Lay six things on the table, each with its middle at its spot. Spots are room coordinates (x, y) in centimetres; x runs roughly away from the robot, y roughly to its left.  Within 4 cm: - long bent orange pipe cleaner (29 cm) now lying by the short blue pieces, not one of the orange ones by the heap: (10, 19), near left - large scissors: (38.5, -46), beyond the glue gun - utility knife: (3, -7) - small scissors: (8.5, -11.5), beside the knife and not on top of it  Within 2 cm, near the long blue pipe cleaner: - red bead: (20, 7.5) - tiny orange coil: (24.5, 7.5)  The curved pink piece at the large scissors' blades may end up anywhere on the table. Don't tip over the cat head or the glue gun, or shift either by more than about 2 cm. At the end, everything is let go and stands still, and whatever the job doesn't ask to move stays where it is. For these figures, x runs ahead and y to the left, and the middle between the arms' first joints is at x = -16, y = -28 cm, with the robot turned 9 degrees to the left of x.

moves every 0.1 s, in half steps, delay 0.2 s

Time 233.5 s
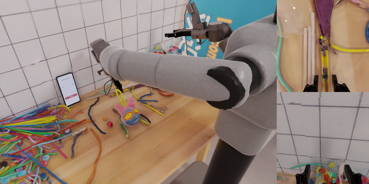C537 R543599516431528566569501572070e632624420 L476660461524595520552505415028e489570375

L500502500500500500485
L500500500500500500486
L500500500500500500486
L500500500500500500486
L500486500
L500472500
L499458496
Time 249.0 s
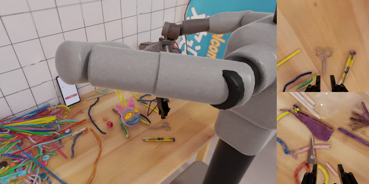C537 R530649476491600499533504594042e614566469 L524645397505600502525500403019e471549338

R536524454498498476500
R522534472499500486500
R510538491e479492491
R506524499e486488495
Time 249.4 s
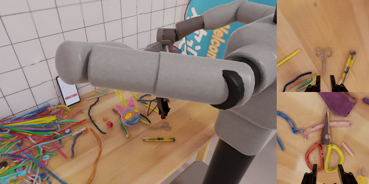C537 R537653465509600497532500595042e606558467 L524645397505600502525500403019e471549338

R505506505
R497498505
hold
hold
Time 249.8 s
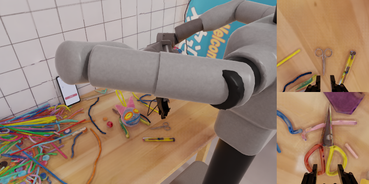C537 R538656465510599497533500594042e604557467 L524645397505600502525500403019e471549338

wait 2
R500506498
R497512497
R497514495
R497510497e484484494
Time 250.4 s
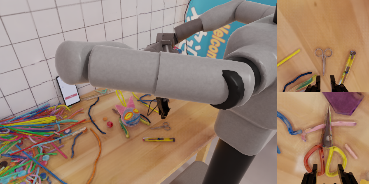C537 R538657465510599497533500595042e603557466 L524645397505600502525500403019e471549338

R500510498e484480494
R502508508502500500500
R501510504
R502510501
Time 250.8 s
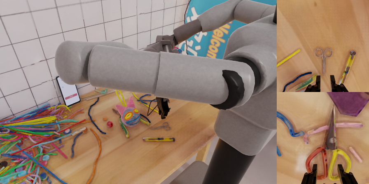C537 R538659464509599496533500595042e601556466 L524645397505600502525500403019e471549338

R502510500e488492495
R500510500e486490493
R499508506
R499510504
